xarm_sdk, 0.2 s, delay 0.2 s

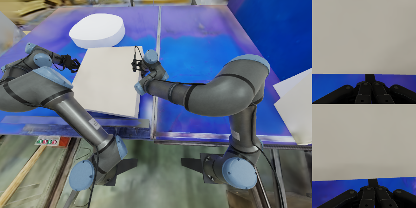R 695 128 129, 43 32 -84, 90 -6 43, 0. L 777 670 122, 30 -43 -85, -90 17 -41, 0. Camera 70 1 749, 47 2 -88, -1 -100 -3
right.set_servo_cartesian([695.3, 128.0, 129.0, 152.7, -18.5, 95.4])
right.set_gripper_position(0)
left.set_servo_cartesian([776.8, 669.7, 121.9, -154.5, -19.4, -109.8])
left.set_gripper_position(0)

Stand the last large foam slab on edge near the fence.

right.set_servo_cartesian([690.7, 131.2, 163.8, 147.5, -17.8, 97.6])
left.set_servo_cartesian([775.6, 664.0, 153.3, -151.3, -19.1, -110.9])
left.set_gripper_position(1)
